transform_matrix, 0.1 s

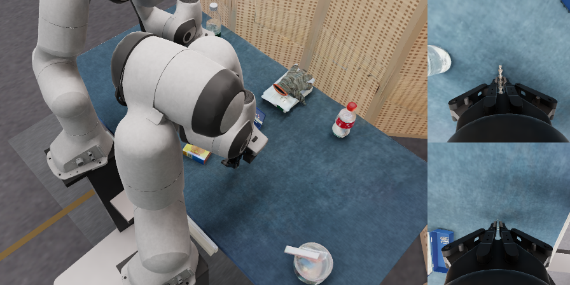R 331 -129 52, 1 0 -100, -97 -23 -1, 7. L 490 321 24, -1 0 -100, -76 -65 0, 11. Camera -108 -572 1064, 35 45 -82, 78 -62 0
right matrix: 0.235 -0.972 0.009 0.331 -0.972 -0.235 0.000 -0.129 0.002 -0.008 -1.000 0.052; gripper: 0.007
left matrix: 0.651 -0.759 -0.007 0.490 -0.759 -0.651 0.001 0.321 -0.006 0.004 -1.000 0.024; gripper: 0.011

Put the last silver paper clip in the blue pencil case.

right matrix: 0.518 -0.855 0.018 0.363 -0.855 -0.518 -0.002 -0.104 0.011 -0.014 -1.000 0.080; gripper: 0.000
left matrix: 0.652 -0.759 -0.008 0.490 -0.759 -0.652 0.001 0.321 -0.006 0.005 -1.000 0.024; gripper: 0.000
